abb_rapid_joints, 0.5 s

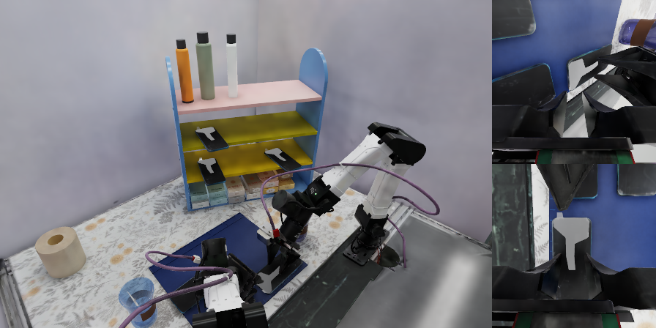R joints 57 83 37 -1 -23 -23, 139 6 40, 2 72 -69, 100 -2 1, 38. L joints -33 59 21 -14 28 -47, 133 96 49, 19 -69 -70, -2 -72 70, 26. Camera -201 457 750, 60 -59 -54, -70 -71 0
T_ROB_R: MoveAbsJ [56.8,83.2,36.8,-1.5,-22.7,-23.0], vmax, fine, tool0;
T_ROB_R: g_MoveTo 38.5;
T_ROB_L: MoveAbsJ [-33.3,59.4,20.7,-13.7,28.0,-46.5], vmax, fine, tool0;
T_ROB_L: g_MoveTo 25.6;

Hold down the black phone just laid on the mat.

T_ROB_R: MoveAbsJ [56.3,83.5,36.5,0.1,-25.5,-23.3], vmax, fine, tool0;
T_ROB_R: g_MoveTo 38.7;
T_ROB_L: MoveAbsJ [-33.2,60.1,20.3,-15.3,27.8,-46.5], vmax, fine, tool0;
T_ROB_L: g_MoveTo 24.6;
